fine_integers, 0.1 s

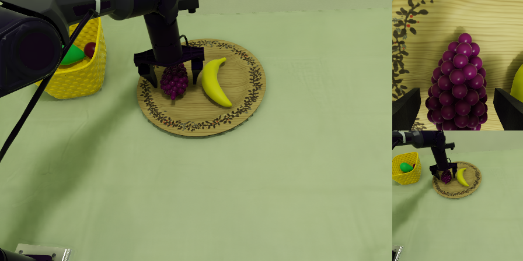R 419 -205 35, 3 3 -100, 9 -100 -3, 84. Camera -31 -333 511, 54 12 -83, 5 -99 -11
41900,-20483,3538,-31104,-1395,-560,8383

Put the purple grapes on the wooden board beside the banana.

41678,-20413,7516,-31263,-1420,-1237,8478
